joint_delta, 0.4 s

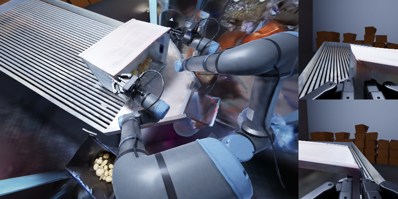R joints -110 -127 -99 47 125 -4, 706 -494 321, 97 24 1, 24 -97 6, 10. L joints -115 -122 -109 52 127 -6, 631 -16 321, 98 21 1, 20 -97 11, 11. Camera 227 93 800, 34 -30 -89, -66 -75 0

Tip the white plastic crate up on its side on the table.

R500500500499500500490 L501501497499503500489
